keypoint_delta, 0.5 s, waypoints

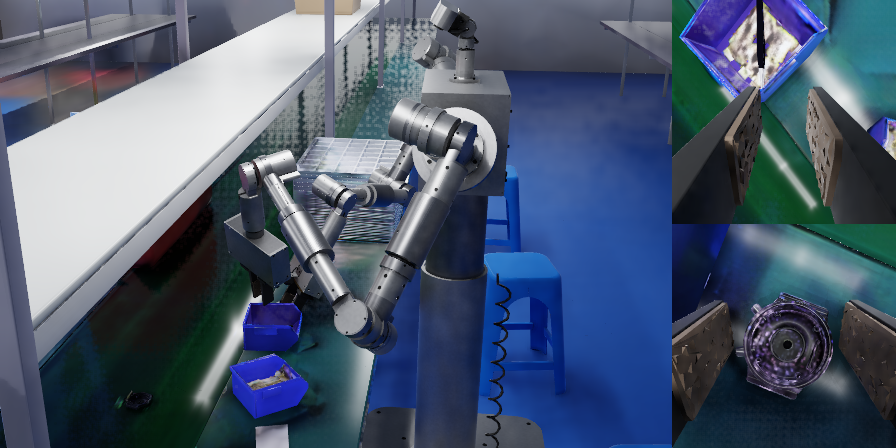R -115 837 1694, -48 87 -15, -30 0 95, 55. L -150 701 1498, 4 95 31, 67 21 -71, 23. Camera 854, 0 34 94, 100 0 0

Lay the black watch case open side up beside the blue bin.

R503464503500501505504501497 L500500500497499503503501497
